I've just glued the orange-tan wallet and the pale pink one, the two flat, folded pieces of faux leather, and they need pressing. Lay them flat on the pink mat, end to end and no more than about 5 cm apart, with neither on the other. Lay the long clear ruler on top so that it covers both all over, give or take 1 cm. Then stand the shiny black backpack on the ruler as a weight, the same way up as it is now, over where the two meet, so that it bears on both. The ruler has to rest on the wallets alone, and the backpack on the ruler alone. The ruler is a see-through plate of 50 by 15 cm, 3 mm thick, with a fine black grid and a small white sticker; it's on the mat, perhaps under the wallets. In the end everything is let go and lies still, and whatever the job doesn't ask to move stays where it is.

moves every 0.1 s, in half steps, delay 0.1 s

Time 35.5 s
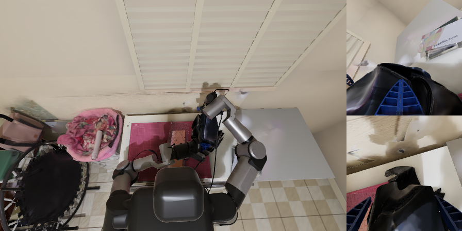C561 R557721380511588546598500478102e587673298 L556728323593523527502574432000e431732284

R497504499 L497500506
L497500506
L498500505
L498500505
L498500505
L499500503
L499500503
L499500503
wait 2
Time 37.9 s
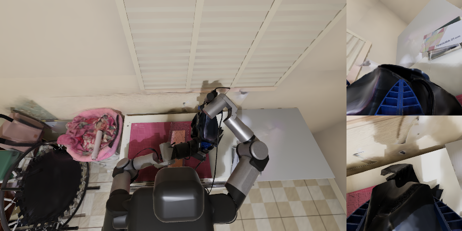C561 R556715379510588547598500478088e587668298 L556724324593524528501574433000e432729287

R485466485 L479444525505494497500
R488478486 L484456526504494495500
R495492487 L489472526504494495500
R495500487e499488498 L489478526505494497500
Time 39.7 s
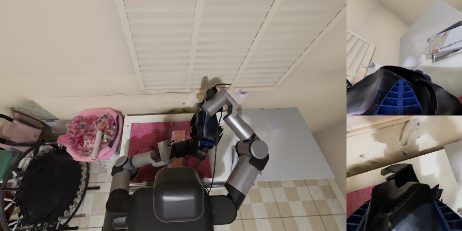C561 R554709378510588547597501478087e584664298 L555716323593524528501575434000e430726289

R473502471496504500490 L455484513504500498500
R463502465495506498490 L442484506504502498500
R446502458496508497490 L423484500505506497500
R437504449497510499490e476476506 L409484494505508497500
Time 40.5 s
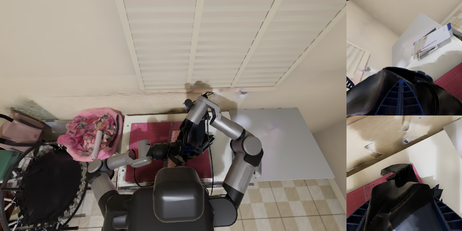C561 R536710366518588544592501460087e575660301 L526716312597523511490575434000e399714281

R422506437496510500490e446472508 L398486491502508495500
R420504438497510499490e442466506 L398486491502508495500
R424500443497508499490 L407484495500506496500
R429502447497508499490 L414486500500504496500
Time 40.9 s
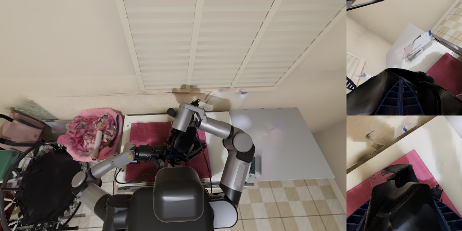C561 R522711356523588541586501449087e565656303 L506716304597523499481575437000e386713267

R443502456497506499490 L430488505501502497500
R451502463496502500490e460470494 L444490509501500497500
R463512468496502500490e472470490 L460498514e498516474
R471518475 L469508519500496496500e502522478
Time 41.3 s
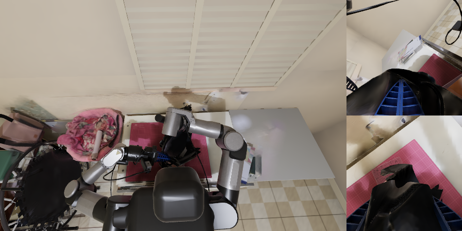C561 R513713350526589539582501443087e556654304 L493716299597524491476575438000e381713258

R480524479 L484514522500496496500
R486528482 L493516522500494496500
R491528482 L499514523501492497500
R490530481494496501490e496492497 L496516522502492499500
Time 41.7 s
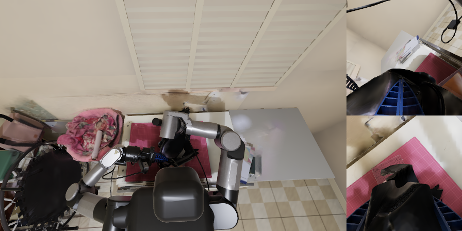C561 R511716349527588540582501442087e554653304 L491719299597522490477575438000e382716255

R495526487494498501490e497488495 L496518509500496500500
R502516490 L494516494496500502500
R499512489 L495510496
R498510488 L496506497
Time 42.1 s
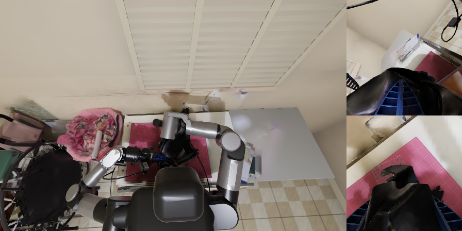C561 R511718350526588540582502443087e555652303 L490721299597522491477575438000e382717254

R500510487 L499504498
R500510487
R500510487
R500508487
R500508487
R500510487
R500508487
R500508487
R500508487
R500508487
R498508488
R497504495496500497516 L498500496
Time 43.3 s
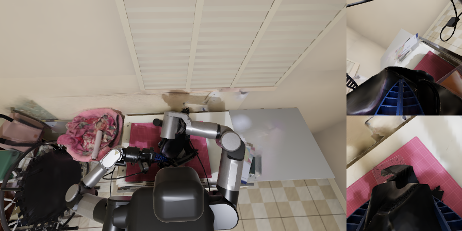C561 R511718350526588540582502443087e554652303 L490722299597523491477575438000e382717254

R495498503496500497516 L497500495
R492482497503496496513 L486502491
R493466495511494494500 L477504487502498499500
R490440489521486489500 L455502492
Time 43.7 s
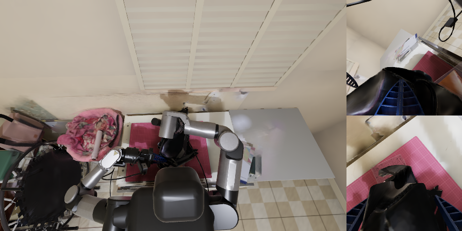C561 R510717349527588540583500444103e553650303 L488723298597523491477575438000e381716252

R488420486527480483500 L439496496500498500500
R495410487532474483500 L425492508
R504410491535468486500 L419488509
R510432493527476490500 L438490510
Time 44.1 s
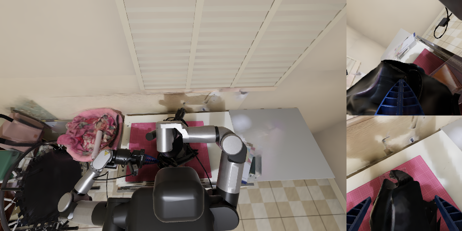C561 R509702347528575560590500457103e552643299 L475722297597522492477575438000e378713245

R506454494517484493500 L459494508
R504474500510492497500e511500499 L481496503
R501488502e505506504 L495496503
hold
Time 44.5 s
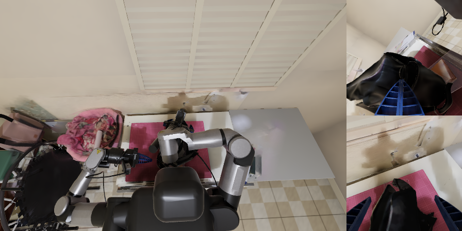C561 R510695346525567570594500467103e556640296 L467721298597523493478575437000e377711242

R501496502
R501496502
R501496502
R501496502
hold
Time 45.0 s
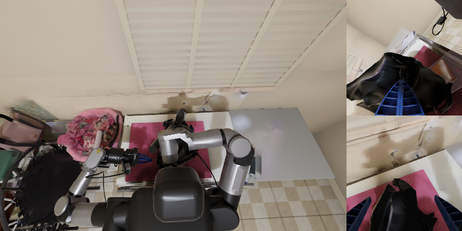C561 R509695346524567570594500467103e556640296 L467721298597523493478575437000e377711242

hold
hold
hold
hold
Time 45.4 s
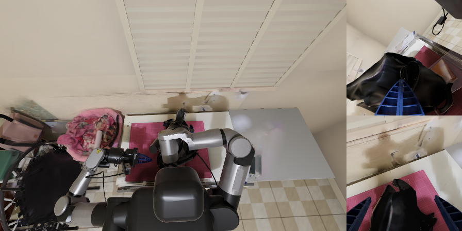C561 R510694346524567570594500467103e556640296 L467721298597523493478575438000e377711242

hold
hold
hold
hold
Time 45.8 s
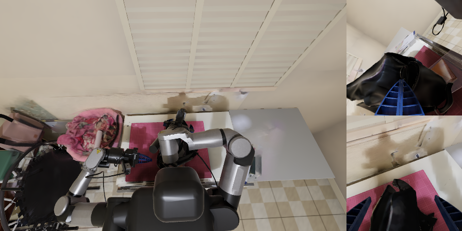C561 R510694346524567570594500467103e556640296 L467721298597523493478575437000e377711242

hold
hold
hold
hold
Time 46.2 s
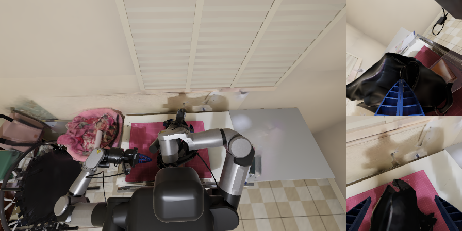C561 R510694346524567570594500467103e556640296 L467721298597523493478575437000e377711242

done
